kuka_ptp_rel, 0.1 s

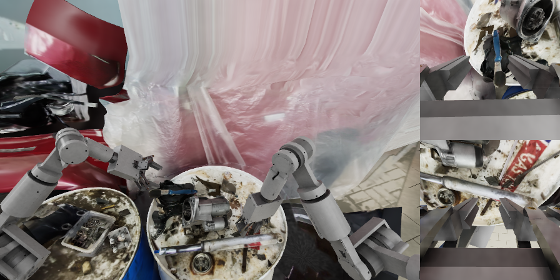R joints 138 -94 -100 -92 19 126 23, 483 -124 135, 10 12 -99, 33 -94 -8, 37. L joints 48 77 -73 -97 -41 89 47, 665 218 205, 35 -50 -79, -91 0 -41, 64. Torso joints 59. Base. Camera 102 2 786, 82 1 -58, 1 -100 -1

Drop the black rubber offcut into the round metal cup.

R: PTP_REL {A1 -3.35, A2 0.61, A3 -0.46, A4 1.08, A5 -1.50, A6 -1.54, A7 1.95}
R: GRIP(39.2)
L: GRIP(64.7)
